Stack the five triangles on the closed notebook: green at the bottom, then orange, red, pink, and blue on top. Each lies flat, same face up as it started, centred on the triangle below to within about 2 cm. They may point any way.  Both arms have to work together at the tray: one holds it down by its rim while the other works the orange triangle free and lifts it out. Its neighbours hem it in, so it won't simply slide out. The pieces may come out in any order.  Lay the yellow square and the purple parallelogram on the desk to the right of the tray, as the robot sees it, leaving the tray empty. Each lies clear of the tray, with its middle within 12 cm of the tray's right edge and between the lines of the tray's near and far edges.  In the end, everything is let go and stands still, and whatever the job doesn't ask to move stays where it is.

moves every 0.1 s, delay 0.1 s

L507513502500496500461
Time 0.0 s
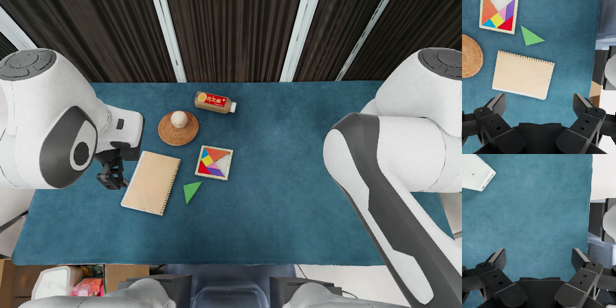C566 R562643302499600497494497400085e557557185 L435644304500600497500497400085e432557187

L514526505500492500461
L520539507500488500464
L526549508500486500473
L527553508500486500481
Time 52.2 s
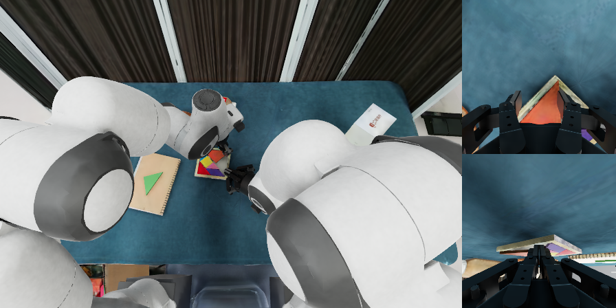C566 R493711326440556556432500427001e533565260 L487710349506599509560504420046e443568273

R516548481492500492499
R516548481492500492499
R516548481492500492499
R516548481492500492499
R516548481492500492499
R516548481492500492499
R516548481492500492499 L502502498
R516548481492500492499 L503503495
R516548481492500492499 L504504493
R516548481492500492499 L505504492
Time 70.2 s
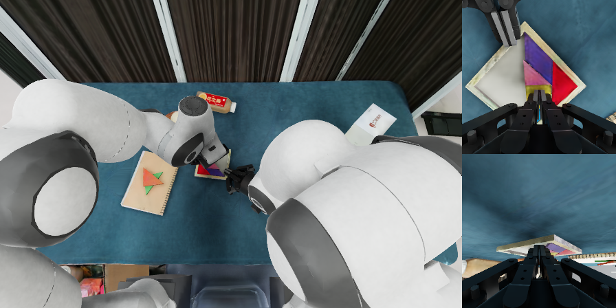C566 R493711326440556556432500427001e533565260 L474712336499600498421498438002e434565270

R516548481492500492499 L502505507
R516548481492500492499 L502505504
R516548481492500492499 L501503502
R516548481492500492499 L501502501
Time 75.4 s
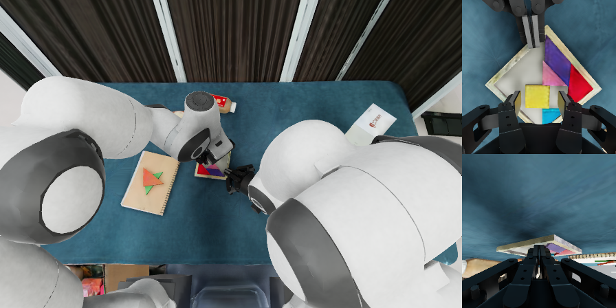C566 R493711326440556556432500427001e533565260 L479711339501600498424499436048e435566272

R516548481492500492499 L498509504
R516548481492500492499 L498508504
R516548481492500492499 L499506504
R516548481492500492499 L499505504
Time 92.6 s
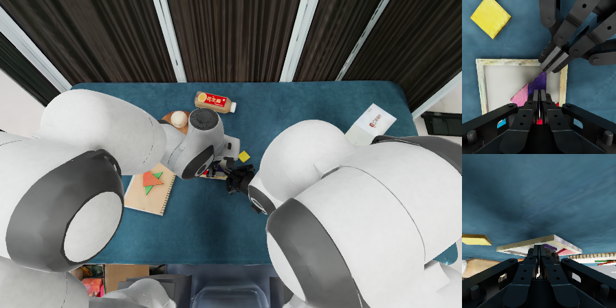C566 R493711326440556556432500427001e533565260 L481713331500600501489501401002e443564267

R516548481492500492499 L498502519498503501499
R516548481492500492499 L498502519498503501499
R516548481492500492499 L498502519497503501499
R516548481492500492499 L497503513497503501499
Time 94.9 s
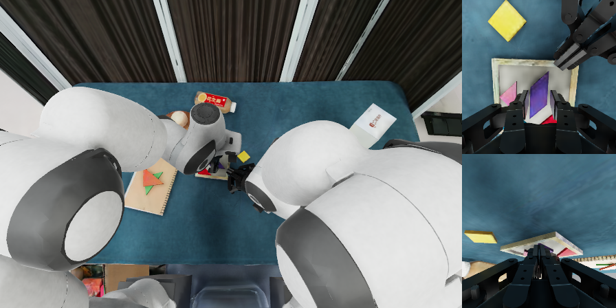C566 R495708326444563554432502427001e535561256 L483711334501600502491502400037e443563267

R503489461 L500492494497499501500
R502494467 L500492494497499501500
R501495472 L500492495
R500495478 L499492496
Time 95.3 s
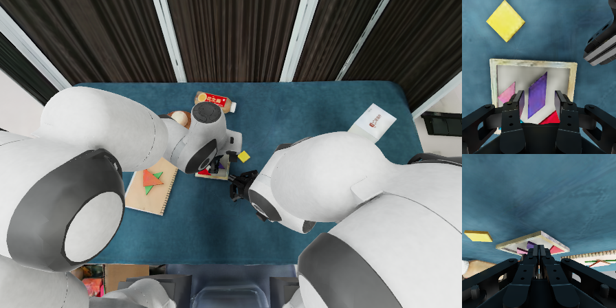C566 R497706316444564552432500427001e539558250 L483711333500600500493500400040e443563266

R499495480 L498493497
R499495482 L497495498
R498496485 L497498498
R498496487 L497501498
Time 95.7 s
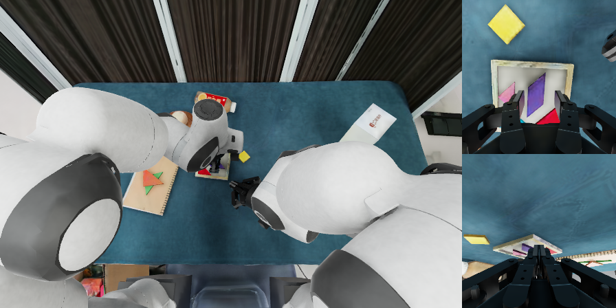C566 R499705311444565552432500427001e541556247 L483708333499600499493499400040e443562265

R497496488 L497502497
R497497489 L498502497
R496497489 L499501499
R496497492
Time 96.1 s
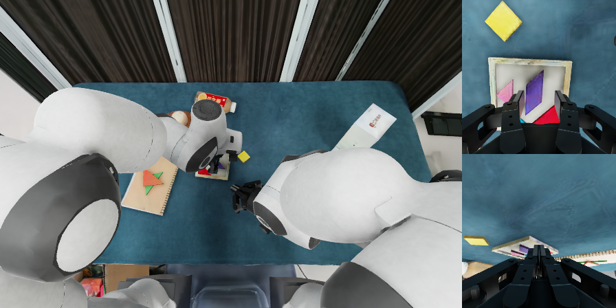C566 R499705308444565552432500427001e542555245 L482709332499600499492499400040e443562265

R495497495
R495498497 L502500501
R494498499
R494499499
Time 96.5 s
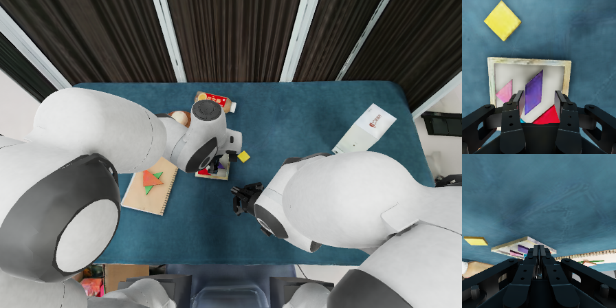C566 R500704307444565552432500427001e542555244 L482709332499600499492499400040e443562265

R494499499
R495500499
R497500499
hold
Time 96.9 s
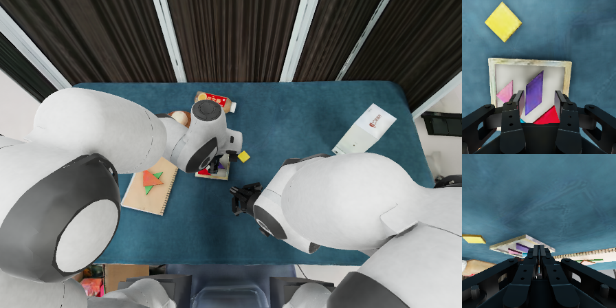C566 R498704306443564552432500426001e542555244 L483709332500600499492499400040e443562265

hold
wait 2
L499504503500502500500
L498507506500503500500
L498509507500505500500
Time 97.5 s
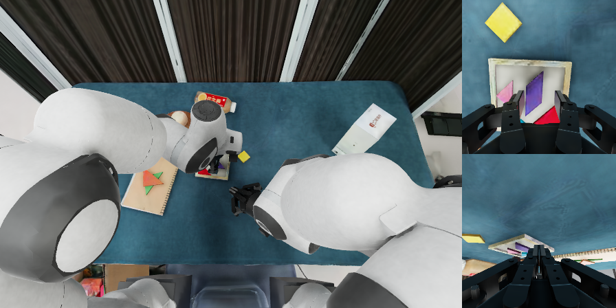C566 R498704306443564552432500426001e542555244 L483709332500600499492499400040e443562265

L498509507500504500500
L498512507500503500500
L498513507
L498514507
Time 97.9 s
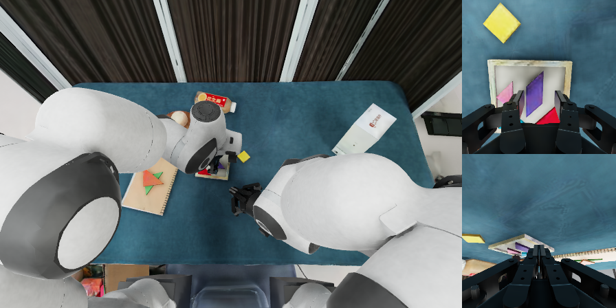C566 R498704306443564552432500426001e542555244 L483710332500600500490500401040e442563266

L498514507
L499512507
L499511507
L499509508
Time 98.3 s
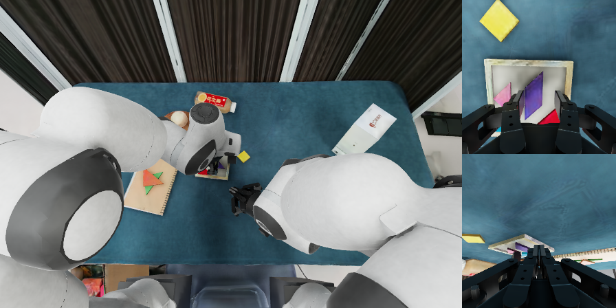C566 R498704306443564552432500426001e542555244 L482712332501600499490499401040e442563267

L499508508
L500507508
L500507508
L500506508
L500506508
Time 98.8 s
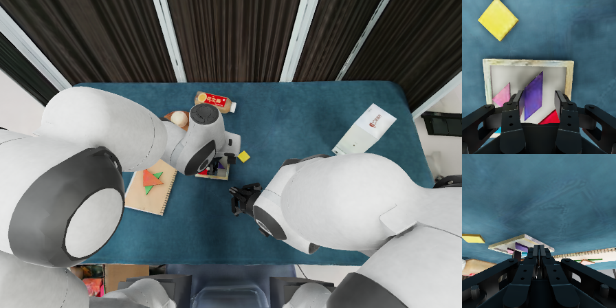C566 R498704306443564552432500426001e542555244 L482712332501600499489499401040e442564268

L500506507
L501505505
L502503503
L502501501
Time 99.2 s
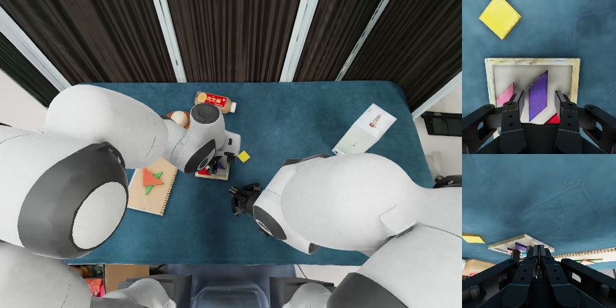C566 R498704306443564552432500426001e542555244 L482714334500600499487499401040e443565269

hold
L500498499
L499498499
L499498499
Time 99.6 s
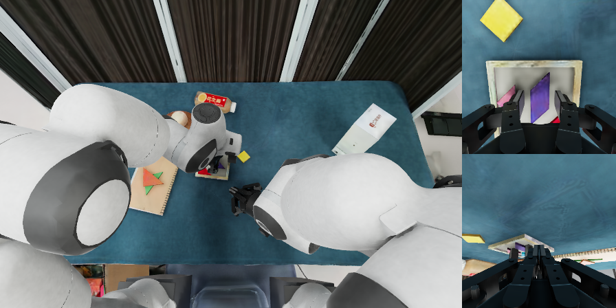C566 R498704306443564552432500426001e542555244 L483714334500600500487500401040e443566270

L499498499
L499498499
L499498499
L499498499
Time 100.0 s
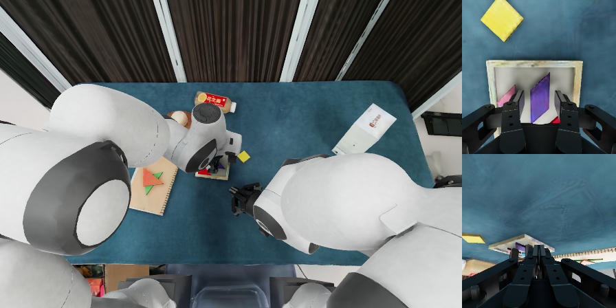C566 R498704306444564552432500426001e542555244 L483714334500600500488500401040e443566270

L499498499
L499498499
L499498499
L499498499
L499498499
L499499498
L499499498
L498500498
L498500498
L498500498
L499500498
L499500498500500500460
L499500499500500500460
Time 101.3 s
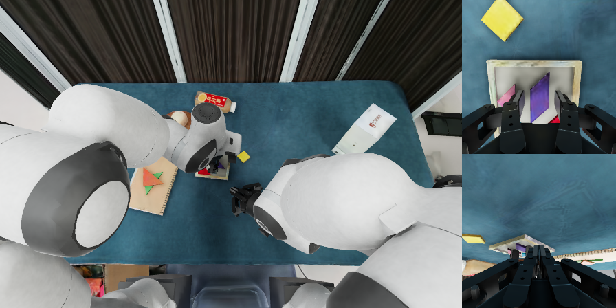C566 R498704306444564552432500426001e542555244 L482714334500600500488500401036e443565270

L499500500500500500464
L500500500500500500472
L500500500500500500478
L500501500500500500477
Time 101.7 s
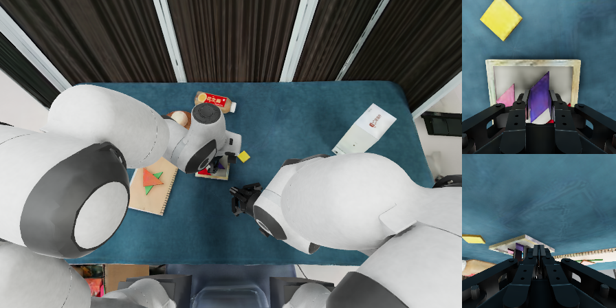C566 R498704307443564552432500426001e542555244 L482714334500600500488500401023e443564268

L500500500500500500477
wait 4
L500489501
L500478501
L505472500500508500490
L510469497499515500490
L520477493499521499490
L526486490498524499490
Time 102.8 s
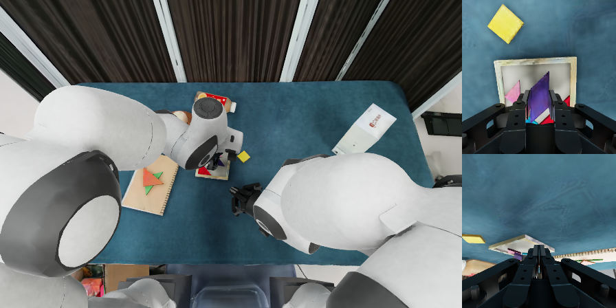C566 R498704307443564552432500426001e542555244 L484706335498600501478501403023e443562265

L531495488498526498490
L533500488498526498490
L533501490498527499490
L533502491498527499490
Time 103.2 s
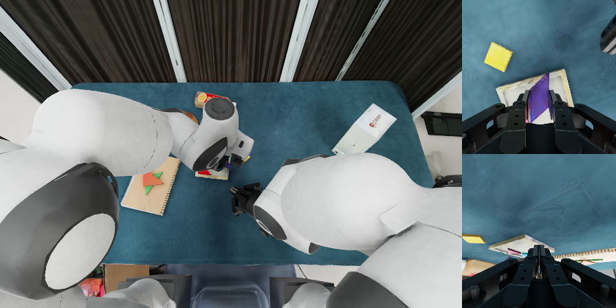C566 R498704307443564552432500426001e542555244 L491704331499600501457501410023e443561263

L534505493498528500490
L535508495498528499490
L532516498498526499490
L528521499498524499490
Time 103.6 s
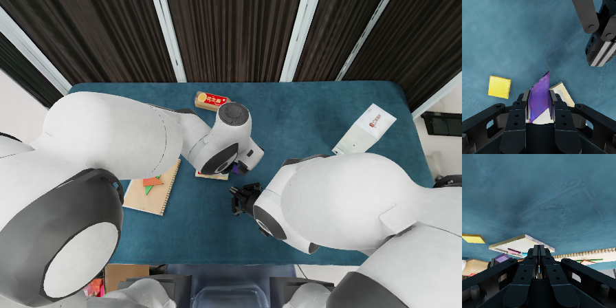C566 R498704307443564552432500426001e542555244 L499704328499600502436500424023e445561263

L522523501497520499490
L518523504498514498490
L515521506498509498490
L513519508499505498490
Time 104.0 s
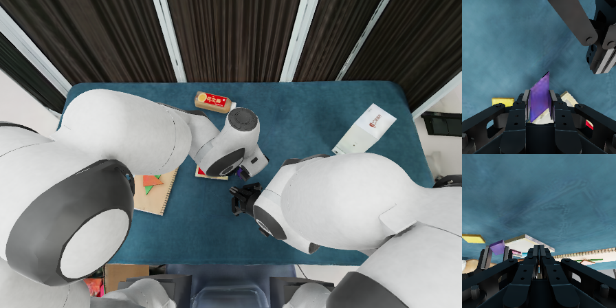C566 R498704307443564552432500426001e542555244 L502709326497600500423498436023e446564267

L513517509499503498490
L512515509499503497490
L512515508500502497490
L511516508500502497490
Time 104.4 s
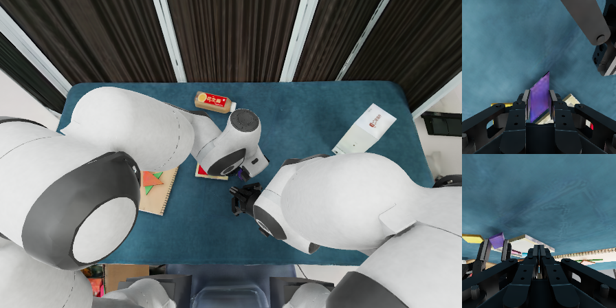C566 R498704307443564552432500426001e542555244 L503711327497600500422498437023e447566270

L511514508500502497490
L511512507500501497490
L512509507500501497490
L511508507500501497490
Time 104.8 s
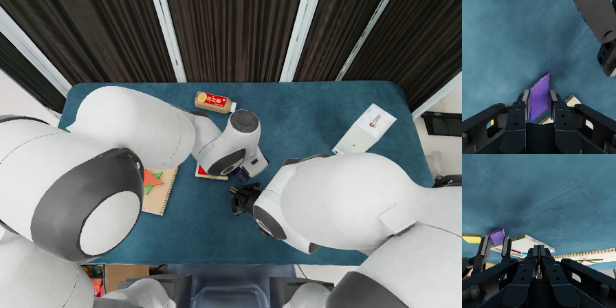C566 R498704307443564552432500426001e542555244 L503713327497600499422497438023e447567271

L511507507501501497490
L511507507
L509507505
L507506504
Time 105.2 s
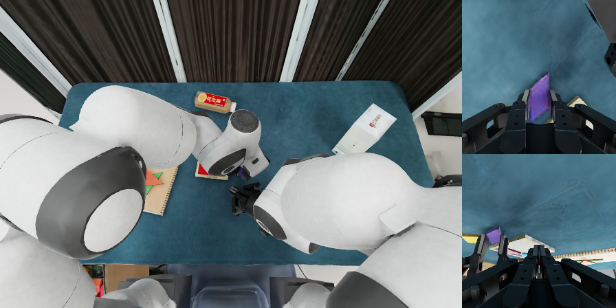C566 R498704307443564552432500426001e542555244 L505714328499600500422499438023e448568272

L503504502
L501501502
hold
hold
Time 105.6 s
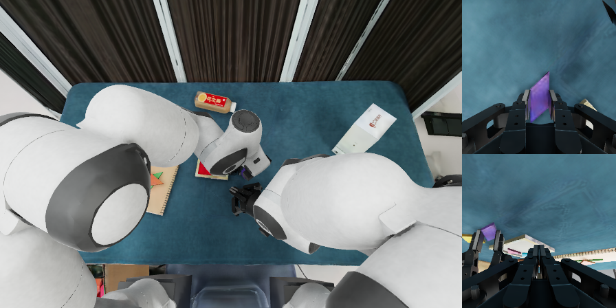C566 R498704307443564552432500426001e542555244 L506715329500600500422500438023e448569273

hold
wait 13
L499500499499500500516
L499500499500500500516
L499500499500500500516
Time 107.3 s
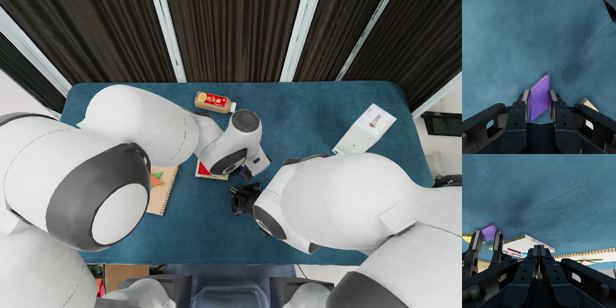C566 R498704307443564552432500426001e542555244 L506715329500600500421500438029e448569273

L500499499500500500510
hold
L502498500
L502498500
